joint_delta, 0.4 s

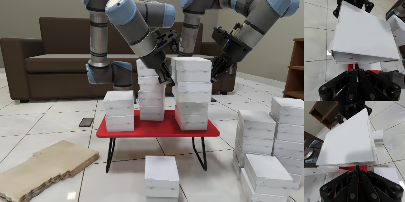R joints -75 -111 -89 -88 130 -69, 525 -63 431, -39 56 -73, 86 -5 -50, 0. L joints -83 -109 -85 -100 67 100, 532 76 435, -32 -44 -84, -94 5 34, 1. Camera 1203 -216 569, -95 12 -28, 12 99 1

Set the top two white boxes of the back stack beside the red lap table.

R484462543482497478499 L485458541505491487499
